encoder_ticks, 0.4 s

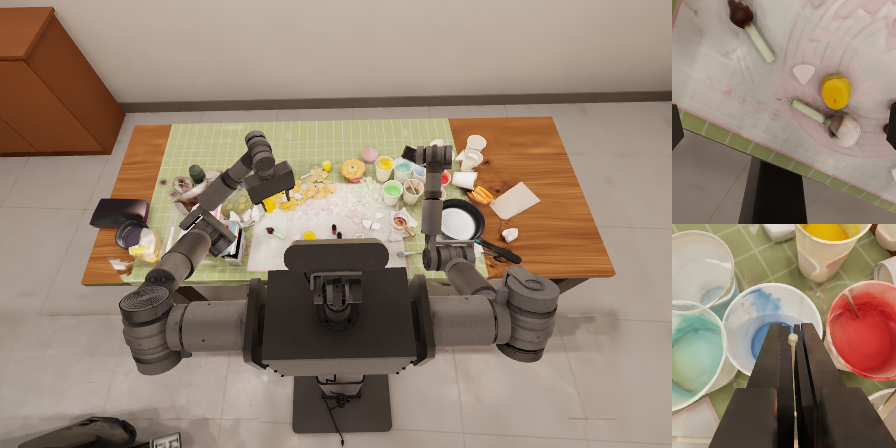R joints 142 -97 -86 -74 -26 93 23, 667 -345 176, 52 -30 -80, -51 -86 -1, 1. L joints -140 -89 139 -98 -49 125 -97, 474 205 224, -5 -2 -100, 46 -89 0, 79. Camera -170 -6 1255, 48 1 -88, -2 -100 -2
3667,939,1069,1200,1755,3101,2306,1,458,1034,3633,930,1486,3470,947,79

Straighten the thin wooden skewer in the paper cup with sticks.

3647,946,1038,1183,1756,3093,2333,0,458,1034,3633,930,1486,3470,947,80
